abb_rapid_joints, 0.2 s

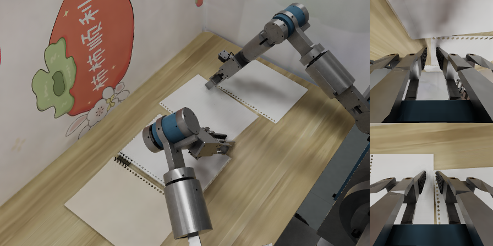R joints 120 -101 -84 -86 -14 85 1, 569 -272 20, 50 -6 -86, -11 -99 0, 25. L joints -108 -112 124 -78 -30 81 -123, 408 -113 20, -9 -69 -72, 99 -13 -1, 22. Camera 93 473 953, 38 -48 -79, -79 -62 0
T_ROB_R: MoveAbsJ [119.7,-100.8,-83.6,-86.5,-14.2,85.0,0.5], vmax, fine, tool0;
T_ROB_R: g_MoveTo 25.2;
T_ROB_L: MoveAbsJ [-107.9,-112.2,124.5,-77.8,-30.3,81.4,-122.8], vmax, fine, tool0;
T_ROB_L: g_MoveTo 22.2;

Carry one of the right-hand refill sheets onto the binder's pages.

T_ROB_R: g_MoveTo 23.2;
T_ROB_L: g_MoveTo 21.1;
